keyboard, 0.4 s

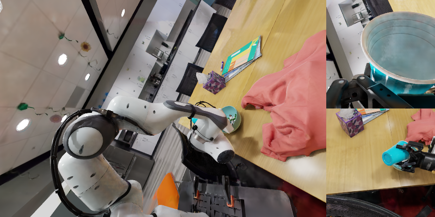R -235 406 664, -7 7 99, -41 91 -10, 80. Camera 568, -40 22 89, 48 88 0

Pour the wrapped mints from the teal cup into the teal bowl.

> a3 r8 w10 q2 l9
